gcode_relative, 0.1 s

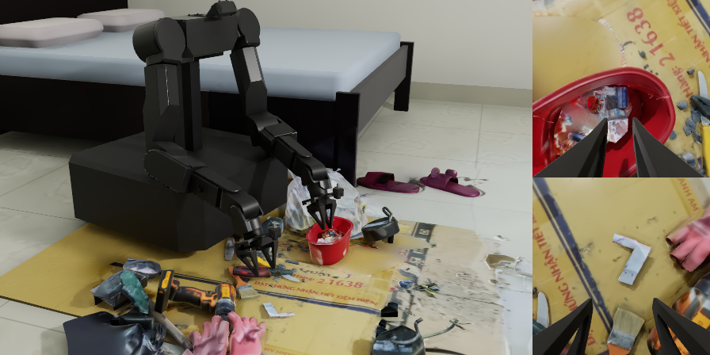R 476 -337 106, 45 -10 -89, -21 -98 0, 59. L 490 -12 115, 42 -23 -88, -34 -94 8, 24. Camera 1288 -1537 898, -52 78 -34, 83 56 0

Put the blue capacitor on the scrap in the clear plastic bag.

T1 G91 G1 X0.0 Y0.0 Z0.0 A0.0 B0.0 C0.0 S59.5
T2 G91 G1 X1.1 Y-2.0 Z-6.2 A0.1 B0.2 C0.1 S25.5
